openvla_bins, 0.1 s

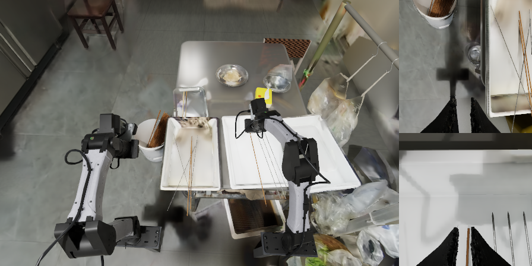R 267 -24 1091, -2 14 99, 100 -2 2, 16. L -255 71 834, 16 17 97, 99 -2 -16, 18. Camera 951, 0 -55 -84

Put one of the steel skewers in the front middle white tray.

129 129 130 127 129 129 44 128 128 128 128 128 128 47
